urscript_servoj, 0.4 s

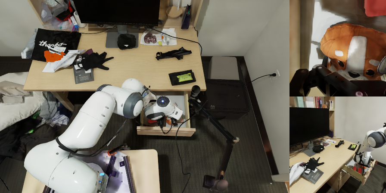R joints -29 84 -15 -84 49 181 4, 397 -503 -191, 5 -33 -94, 99 17 0, 86. Camera -67 -272 1080, 45 -2 -89, -4 -100 0
servoj([-0.5009, 1.4581, -0.2544, -1.4701, 0.8606, 3.1560, 0.0638])
rq_move(6)

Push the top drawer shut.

servoj([-0.5003, 1.3819, -0.2344, -1.5591, 0.8704, 3.1795, 0.0360])
rq_move(0)
